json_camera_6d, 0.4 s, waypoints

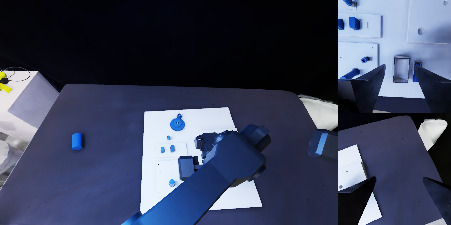R 405 94 352, 19 5 98, 93 30 -20, 85. L 118 174 454, 0 40 92, 100 -8 3, 52. Camera 548, -1 -55 -84
{"right": {"position": [0.405, 0.094, 0.352], "rotation": [0.300, -0.954, -0.008, 0.934, 0.295, -0.200], "gripper": 0.085}, "left": {"position": [0.118, 0.174, 0.454], "rotation": [-0.083, -0.914, 0.396, 0.997, -0.075, 0.034], "gripper": 0.052}}

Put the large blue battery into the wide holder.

{"right": {"position": [0.405, 0.094, 0.352], "rotation": [0.300, -0.954, -0.008, 0.934, 0.295, -0.202], "gripper": 0.086}, "left": {"position": [-0.009, 0.096, 0.512], "rotation": [-0.154, -0.901, 0.406, 0.988, -0.133, 0.079], "gripper": 0.052}}
